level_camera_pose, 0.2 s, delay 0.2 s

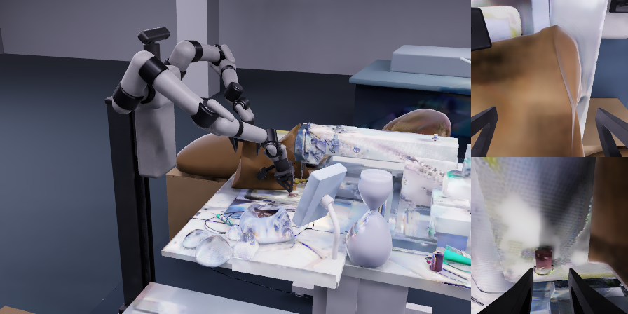R 217 800 1836, 35 94 5, 17 -12 98, 32. L 46 681 1937, -3 100 0, -94 -2 33, 89. Camera 843, 0 34 94, 100 0 0
R554700709535594505517488598032 L511670734497600500406498533089

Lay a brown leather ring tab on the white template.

R552694706535594503517490598036
